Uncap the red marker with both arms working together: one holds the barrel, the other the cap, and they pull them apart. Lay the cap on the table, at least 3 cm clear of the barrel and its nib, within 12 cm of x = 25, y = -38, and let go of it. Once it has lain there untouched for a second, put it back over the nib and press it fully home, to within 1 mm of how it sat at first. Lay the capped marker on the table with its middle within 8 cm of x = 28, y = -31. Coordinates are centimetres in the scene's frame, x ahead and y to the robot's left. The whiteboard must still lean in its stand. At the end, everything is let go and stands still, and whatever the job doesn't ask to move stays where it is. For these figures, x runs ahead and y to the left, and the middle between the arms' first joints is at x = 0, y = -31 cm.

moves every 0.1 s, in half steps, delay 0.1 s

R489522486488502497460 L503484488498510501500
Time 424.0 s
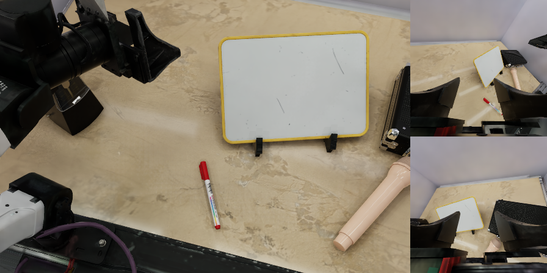C558 R597604361495523597595532497089 L482609365571515569570473434089

R476542473473506496460 L506470475496520501500
R457548463468504492463 L489454480498522501500
R443540458467502488489 L471436490506522498500
R447532453469504487493 L446440503510516497500
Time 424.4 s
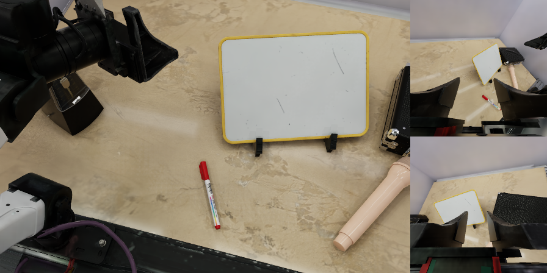C558 R591610358494534594595532494045 L480607365573518566568471433089

R451530452467508485500 L437452507512514498500
R436526449465506482500 L427476515506506498500
R417518448465502482500 L424494520503498497500
R399520445463498483500 L453496509
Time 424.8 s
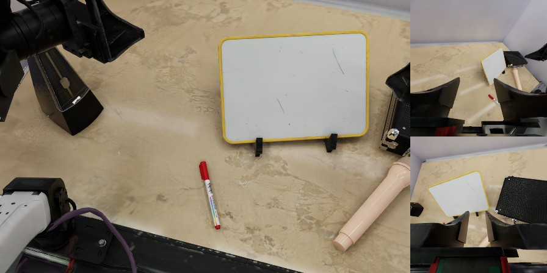C558 R578618351493551586597524494041 L467603370569516570571472436089

R398528443462498484500 L485492497504508499500
R391544441455498485500 L510488487506514501500
R382550439452496485500 L513486487506514501500
R370554437451494483500 L511488488504510499500
